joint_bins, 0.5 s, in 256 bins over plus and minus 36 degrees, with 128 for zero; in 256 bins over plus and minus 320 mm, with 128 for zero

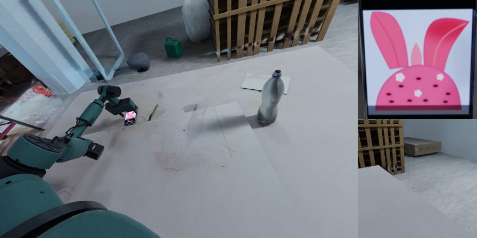R joints 103 -89 71 136 -30 -39 -158, 560 -413 315, 100 0 2, 0 -100 -1, 86. L joints -126 -48 82 -69 -31 75 -21, 591 838 4, 24 21 -95, 65 -76 -1, 86. Base. Head 37 52. Camera 296 28 647, 44 53 -72, 56 -79 -23

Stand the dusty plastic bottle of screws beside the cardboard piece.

128 128 128 128 128 128 128 255 126 133 125 118 125 141 126 255 128 128 128 128 128
